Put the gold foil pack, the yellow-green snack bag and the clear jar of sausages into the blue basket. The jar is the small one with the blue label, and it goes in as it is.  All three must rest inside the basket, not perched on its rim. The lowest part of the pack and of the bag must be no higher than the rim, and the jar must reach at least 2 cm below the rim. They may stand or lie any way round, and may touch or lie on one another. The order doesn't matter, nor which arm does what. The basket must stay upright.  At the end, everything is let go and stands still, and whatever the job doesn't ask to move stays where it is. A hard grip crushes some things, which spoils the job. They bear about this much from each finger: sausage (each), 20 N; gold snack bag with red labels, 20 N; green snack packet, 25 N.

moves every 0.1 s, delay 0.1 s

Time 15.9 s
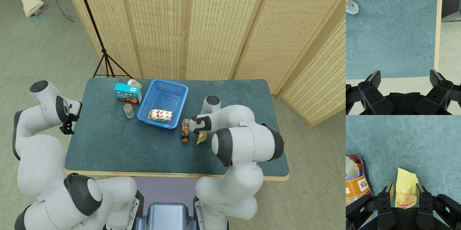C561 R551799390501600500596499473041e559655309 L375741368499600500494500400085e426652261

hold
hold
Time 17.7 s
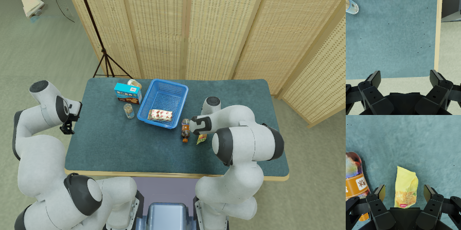C561 R551801388500600499596500472068e559655310 L375741368499600500494500400085e426652261

R498522484
R499521494
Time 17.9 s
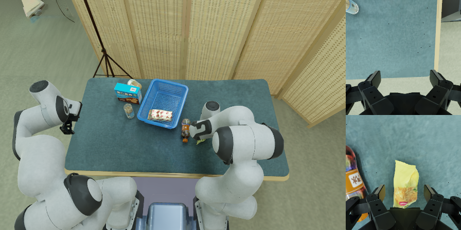C561 R550806383500600499595500470068e560656312 L375741368499600500494500400085e426652261

R501518503
R501518502
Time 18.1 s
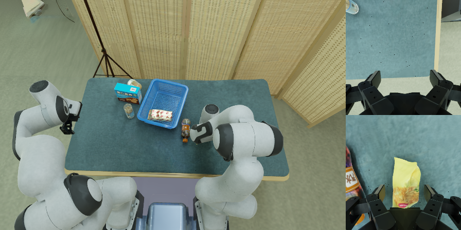C561 R550810383500600500595500470068e561657315 L375741368499600500494500400085e426652261

R500512502
R500508502
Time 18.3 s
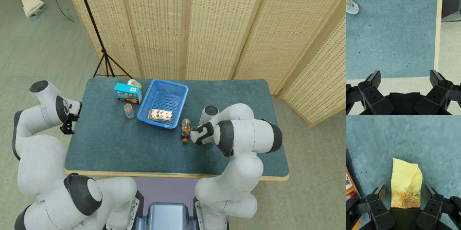C561 R550813383500600500595500470068e562659318 L375741368499600500494500400085e426652261

R501503501
hold
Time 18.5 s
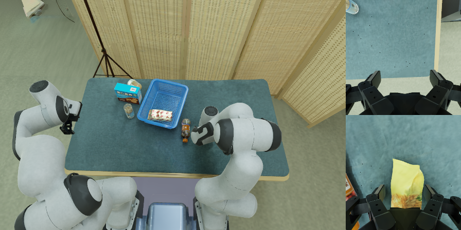C561 R550815383500600500595500470068e562660320 L375741368499600500494500400085e426652261

hold
hold
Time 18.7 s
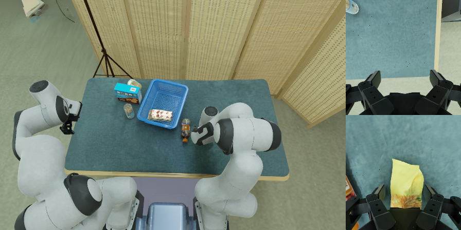C561 R550815383500600500595500470068e562660320 L375741368499600500494500400085e426652261

hold
R500500501500501500473
R500499501500501500473
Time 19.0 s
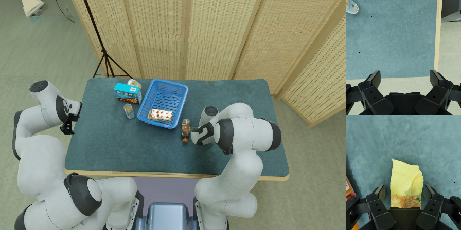C561 R550815383500600500595500470066e562660320 L375741368499600500494500400085e426652261

R500499500500500500476
R500499500500500500485
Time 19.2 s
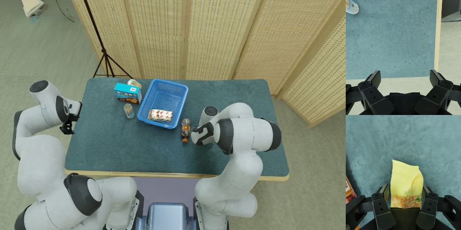C561 R550815383500600500595500469051e562660320 L375741368499600500494500400085e426652261

R500499499500500500494
hold
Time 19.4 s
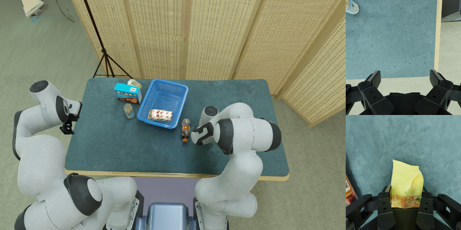C561 R550814383500600500595500469041e562660320 L375741368499600500494500400085e426652261

R500497499
R500493500
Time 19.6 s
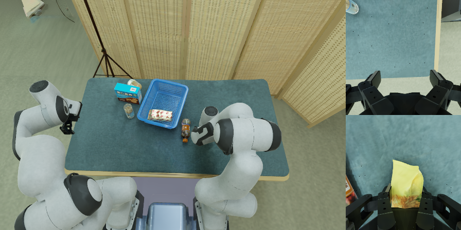C561 R550814383500600500595500469041e562660319 L375741368499600500494500400085e426652261

R500485501
R500478500
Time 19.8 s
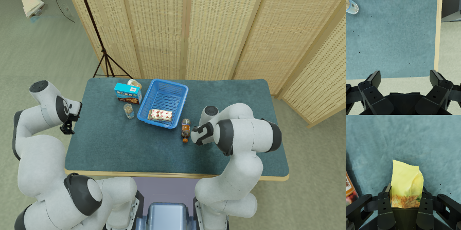C561 R550813383500600500595500469041e561659318 L375741368499600500494500400085e426652261

R500472499
R500470499
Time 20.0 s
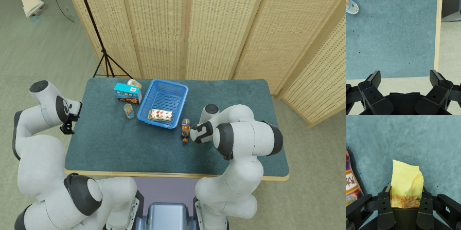C561 R550808383500600500595500469041e560656313 L375741368499600500494500400085e426652261

R500477499
R500486499
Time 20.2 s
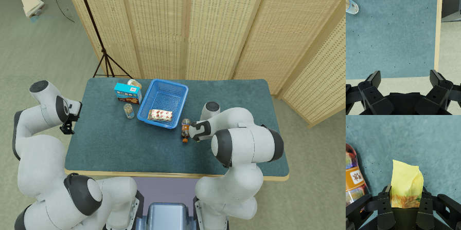C561 R550802383501600500595500469041e558654308 L375741368499600500494500400085e426652261

R500496499
hold
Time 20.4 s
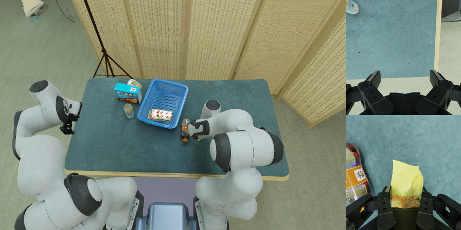C561 R550799383500600500595500469041e556653305 L375741368499600500494500400085e426652261

hold
hold
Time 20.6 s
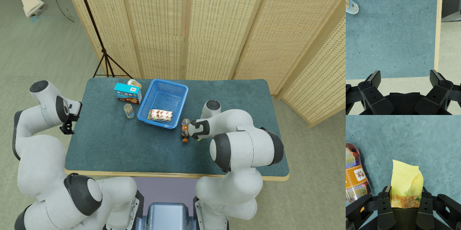C561 R550799383500600500595500469041e556653305 L375741368499600500494500400085e426652261

hold
R500495501
R500490501
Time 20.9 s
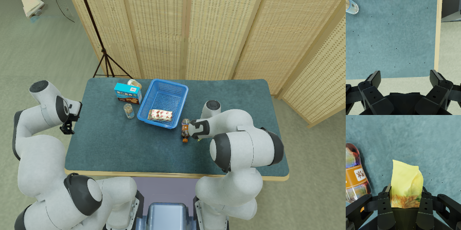C561 R550799383500600500595500469041e556653304 L375741368499600500494500400085e426652261

R496478505
R492470508500501500500
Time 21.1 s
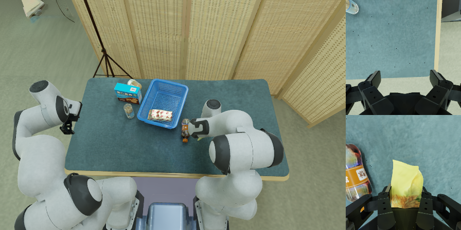C561 R550796384500600500595500469041e555652302 L375741368499600500494500400085e426652261

R483471517500502500500
R477478523500503500500
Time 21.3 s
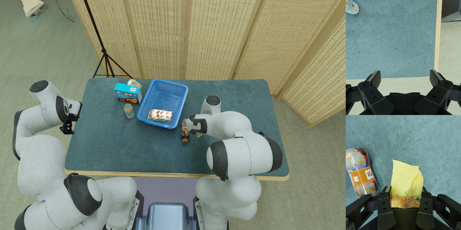C561 R548790386501600501595500468041e553651299 L375741368499600500494500400085e426652261

R467487535499505501500
R463489543499506500500
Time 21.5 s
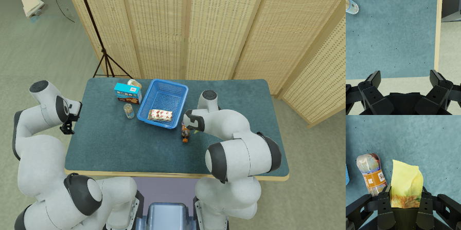C561 R542785392500600501594500466041e552651299 L375741368499600500494500400085e426652261

R459491548499507500500
R459492547500508499500
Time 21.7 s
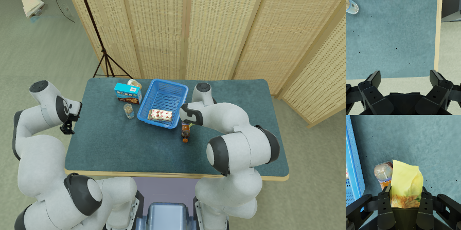C561 R534783401499600501592501461041e554653306 L375741368499600500494500400085e426652261

R459493547500508499500
R459494548500508499500
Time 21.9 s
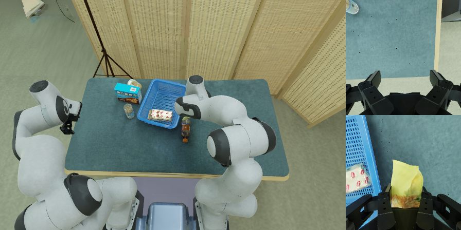C561 R526781411499600501590501456041e555657314 L375741368499600500494500400085e426652261

R459498550499509500500
R459501550499509499500
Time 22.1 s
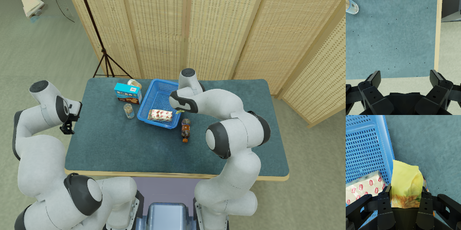C561 R517780421499600501587501450041e554661323 L375741368499600500494500400085e426652261

R461510547499507499500
R463516544500506499500
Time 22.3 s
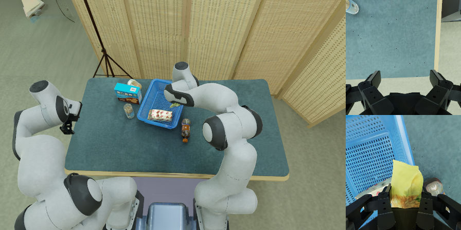C561 R508780432499600500584501445041e552668332 L375741368499600500494500400085e426652261

R471527537500505499500
R478533531500504499500
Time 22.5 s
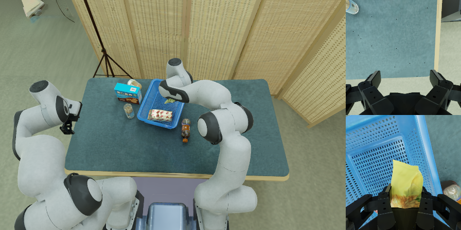C561 R501784440499600500581501442041e549676340 L375741368499600500494500400085e426652261

R485541521
R489545516501502499500
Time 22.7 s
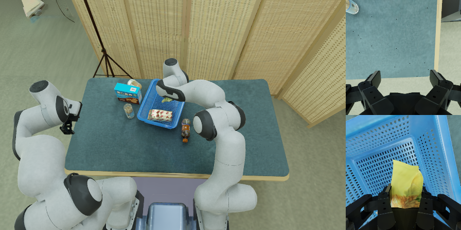C561 R497792445499600500580501440041e546684346 L375741368499600500494500400085e426652261

R495543509
R498537505
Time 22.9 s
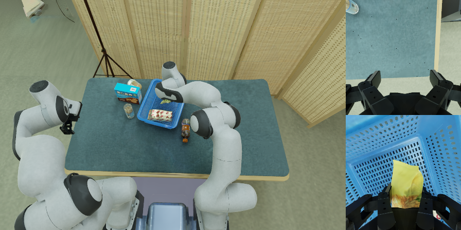C561 R495802448499600500579500439041e544691350 L375741368499600500494500400085e426652261

R501525503
R501519503
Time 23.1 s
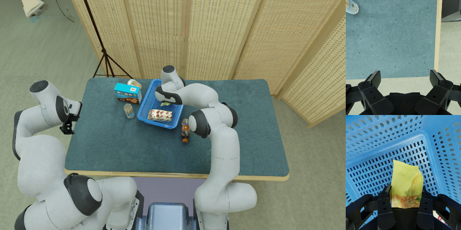C561 R494809448499600500579501439041e543695352 L375741368499600500494500400085e426652261

R500513502
R500509501
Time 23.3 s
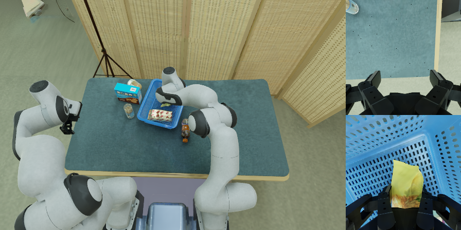C561 R495812448499600500579501439041e543697353 L375741368499600500494500400085e426652261

R500504502
R500502502
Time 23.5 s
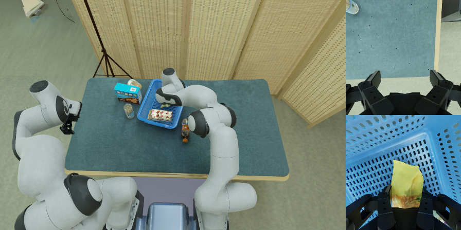C561 R495813448499600500579501439041e543697353 L375741368499600500494500400085e426652261

R500503501500500499524
R501503501500500499524
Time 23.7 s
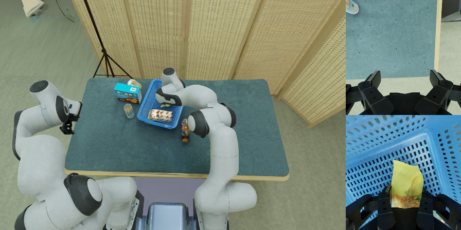C561 R494813449499600500579501439042e543698353 L375741368499600500494500400085e426652261

R501502501500500499521
R500501501500500500512
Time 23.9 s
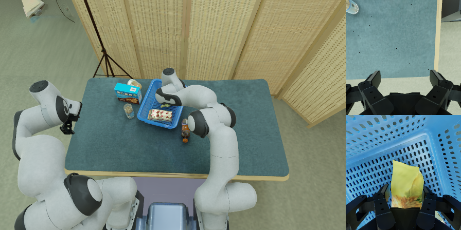C561 R495814449500600500579500439056e543698353 L375741368499600500494500400085e426652261

hold
hold
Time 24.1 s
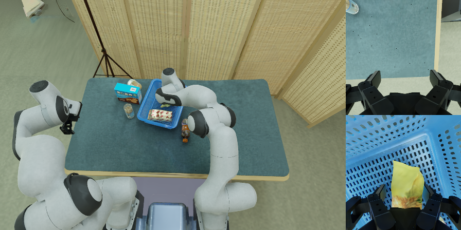C561 R495814449500600500579500439065e543698353 L375741368499600500494500400085e426652261

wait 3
R500494499 L504502505500501499500
R500488500 L508504510
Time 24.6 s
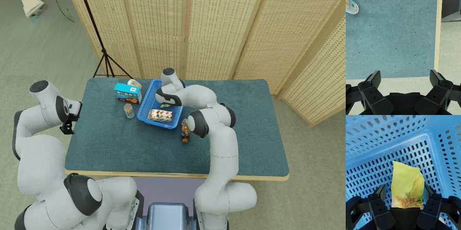C561 R495814449500600500579500439064e543698353 L375741368500600500494500400085e426652262

R501470498 L519509523500504500500
R501458495 L527513532500506500500
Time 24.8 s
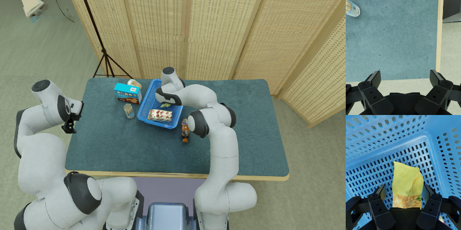C561 R495810449500600500579500439064e543696352 L378742370500600500492500400085e425651264

R507448486500500500521 L537517542499509500500
R512448478500500500521 L538519546499510500500
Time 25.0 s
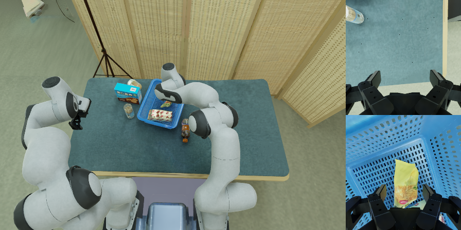C561 R495800449500600501579500439066e544690349 L385745378500600500486500401085e424650269

R520453465499500500518 L540520549500512500500
R524456458499500501509 L540521548500513499500
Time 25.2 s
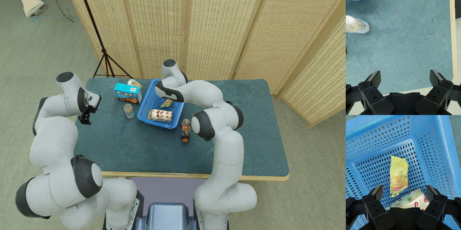C561 R498789444501600501579500439080e546681343 L394750387500600500478500403085e424649278

R528463451 L539523547500514499500
R529468449 L538523548500514500500
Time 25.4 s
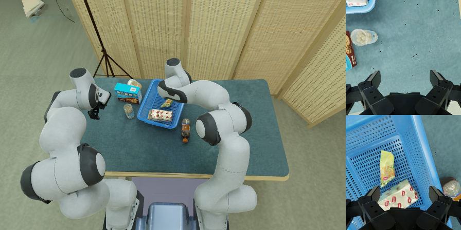C561 R503780435501600500579499438085e549671335 L403755397500600500468500405085e425649287

R531475446 L538526547500512500500
R531477446 L537529545500510499500
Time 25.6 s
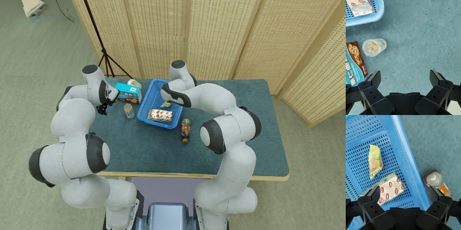C561 R509774424500600500579499439085e551662323 L412760406500600500458500409085e426650298

R531479446 L531533539500508499500
R531479446 L526535533500506500500
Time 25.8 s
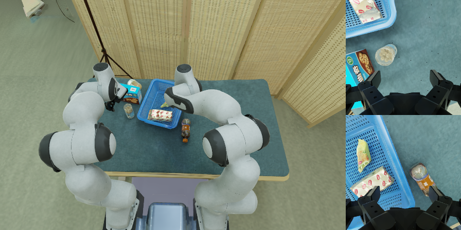C561 R515769413500600500579500439085e551655311 L420767415500600500451500413085e429652308

R528481450 L518531522500504500500
R526483454 L512527515
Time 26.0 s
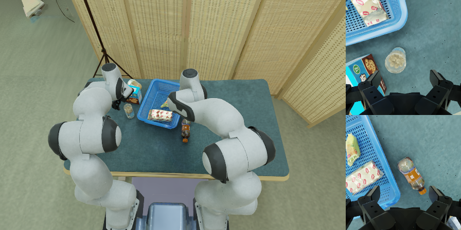C561 R521764402500600500579500439085e549651297 L425775421500600499448499415085e431655316

R520488465 L504517507
R517491472 L501511503
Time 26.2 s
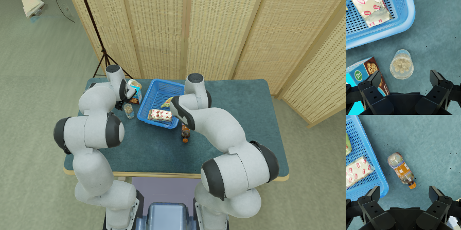C561 R526760393500600500579500439085e547649286 L427780423500600499447499415085e432658321

R510495482 L500503501
R507496487
